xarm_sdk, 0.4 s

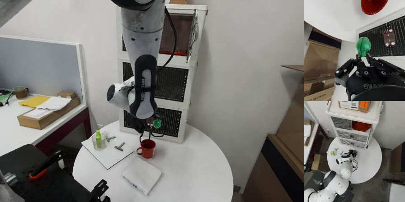R 669 -58 269, 76 -33 -57, 36 93 -5, 26. Camera 18 -353 685, 80 43 -41, 50 -86 6
arm.set_servo_cartesian([669.4, -58.5, 269.4, -175.0, 55.2, 162.7])
arm.set_gripper_position(255)

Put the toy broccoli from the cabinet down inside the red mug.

arm.set_servo_cartesian([644.0, -22.0, 168.8, -180.4, 59.8, 142.1])
arm.set_gripper_position(0)
